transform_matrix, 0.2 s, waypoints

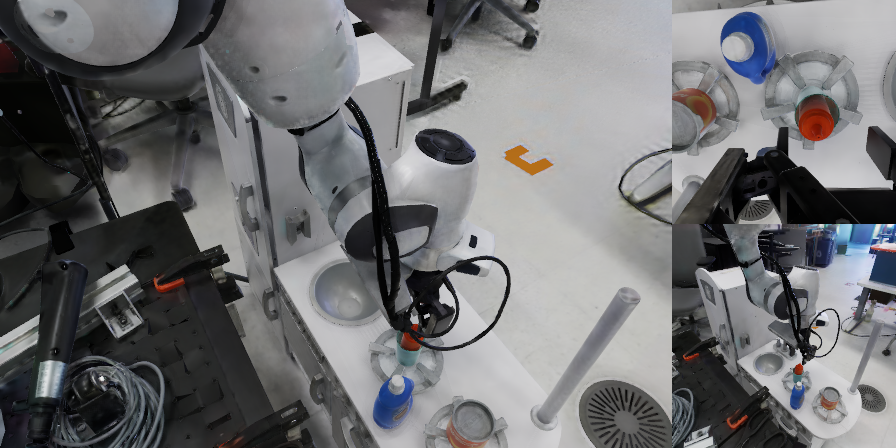R 600 1 160, -1 -1 -100, -1 100 -1, 62. Camera 300 -343 868, 29 60 -74, 90 -43 0
matrix: -1.000 -0.010 -0.012 0.600 -0.010 1.000 -0.012 0.001 0.012 -0.011 -1.000 0.160; gripper: 0.062

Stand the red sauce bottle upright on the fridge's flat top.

matrix: -1.000 0.004 0.011 0.608 0.004 1.000 0.012 0.002 -0.010 0.012 -1.000 0.158
